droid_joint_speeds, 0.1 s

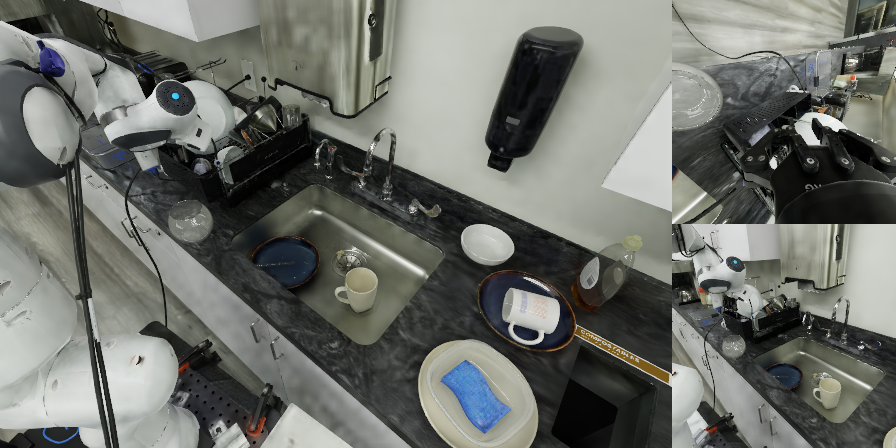R joints 36 2 4 -126 72 157 -2, 492 450 235, 25 71 -66, 24 62 75, 36. Camera 35 -391 744, 60 38 -70, 54 -84 0

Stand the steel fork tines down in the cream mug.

[0.02, 0.01, -0.02, 0.01, 0.01, 0.00, -0.01, 0.59]
